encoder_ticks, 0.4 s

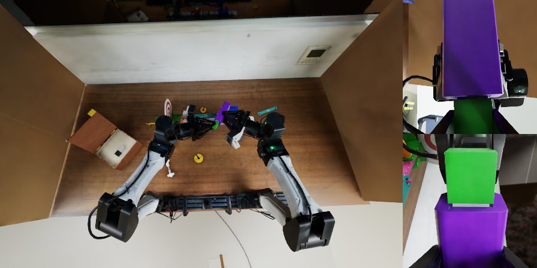R joints 7 67 46 14 -52 -87, 328 -76 325, 51 86 -8, 15 0 99, 38. L joints -23 78 49 29 58 -96, 290 -24 331, 17 -99 0, 13 2 99, 24. Camera 40 22 909, 35 0 -94, -3 -100 -1
2125,2813,2569,2209,1452,1064,38,1789,2930,2600,2378,2706,959,24

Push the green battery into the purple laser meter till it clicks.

2131,2810,2565,2221,1427,1067,26,1791,2937,2603,2379,2691,958,12
